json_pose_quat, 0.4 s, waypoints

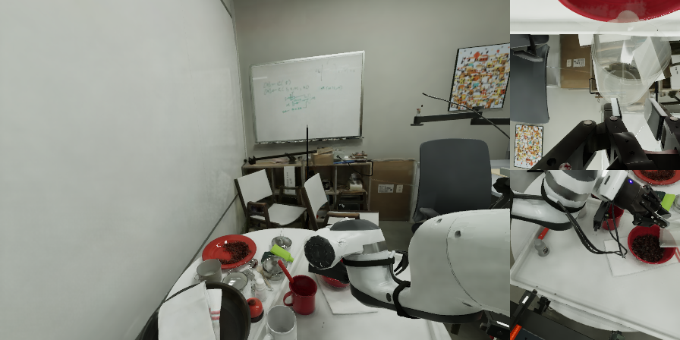R 539 -137 189, 6 -91 -41, 100 7 0, 26. Camera 401 567 628, 54 -80 -25, -84 -55 -7
{"arm": {"position": [0.539, -0.137, 0.189], "rotation": [0.397, 0.572, 0.615, -0.370], "gripper": 0.026}}

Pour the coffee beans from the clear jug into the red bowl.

{"arm": {"position": [0.525, -0.128, 0.205], "rotation": [0.319, 0.604, 0.664, -0.305], "gripper": 0.000}}
